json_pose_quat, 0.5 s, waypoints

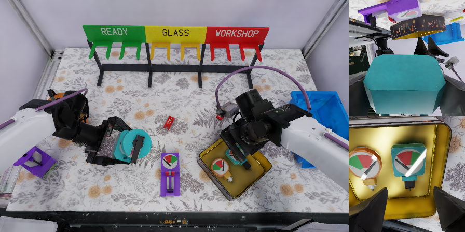R 258 -210 80, 24 10 -97, 59 -80 7, 66. L 238 137 136, -5 -73 -69, 96 -23 18, 82. Camera 14 7 708, 50 0 -87, 1 -100 1
{"right": {"position": [0.258, -0.210, 0.080], "rotation": [0.008, -0.940, -0.314, -0.132], "gripper": 0.066}, "left": {"position": [0.238, 0.137, 0.136], "rotation": [0.304, 0.741, 0.542, -0.255], "gripper": 0.082}}

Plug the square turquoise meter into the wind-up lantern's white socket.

{"right": {"position": [0.268, -0.206, 0.040], "rotation": [0.007, -0.939, -0.317, -0.134], "gripper": 0.065}, "left": {"gripper": 0.041}}
